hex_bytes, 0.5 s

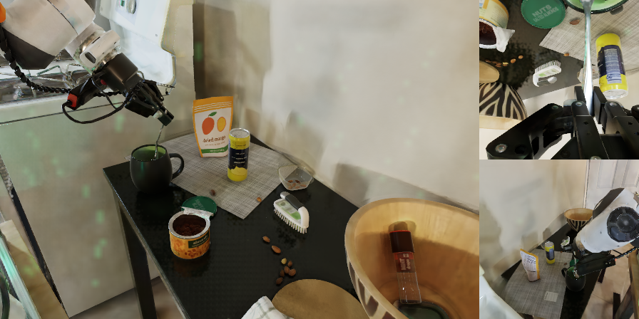R -156 311 665, 70 71 -8, 10 1 99, 14. Camera 524, 2 53 85, 100 -4 0

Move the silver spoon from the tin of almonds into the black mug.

8DB7FD8EC800800800FFB
